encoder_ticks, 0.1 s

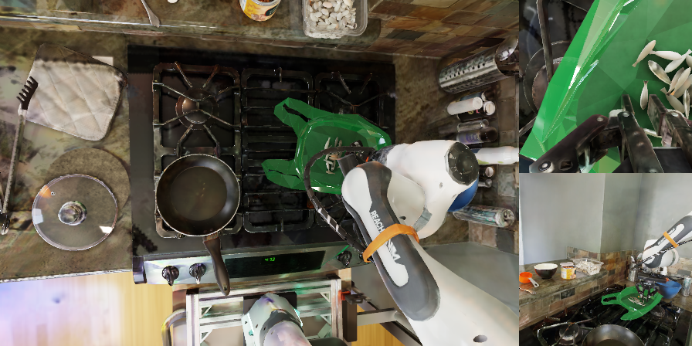R joints -19 3 -3 -137 1 141 42, 459 -190 76, -1 0 -100, 92 40 -1, 22. Camera 452 209 770, -1 -21 -98, 0 -98 21
1827,2085,2014,489,2061,3649,2530,22

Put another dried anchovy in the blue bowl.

1827,2090,2015,489,2070,3656,2527,22
